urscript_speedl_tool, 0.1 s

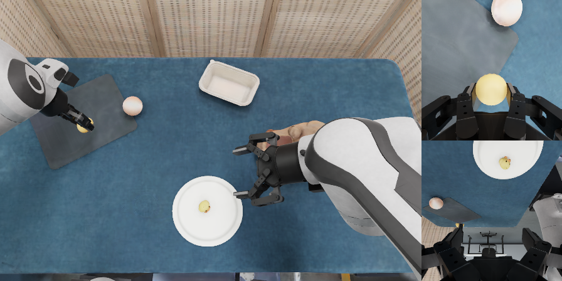R 64 606 153, -76 65 1, -1 1 -100, 84. L -357 762 336, 25 97 -6, 85 -25 -45, 42. Camera 872, 1 94 35, 100 -1 0

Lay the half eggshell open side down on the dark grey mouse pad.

speedl(in_tool([0.134, 0.005, -0.165, -0.02, 0.53, -0.01]), a=5) # right
rq_move(4) # right
speedl(in_tool([0.058, -0.151, 0.161, 0.85, -0.22, 0.27]), a=5) # left
rq_move(250) # left
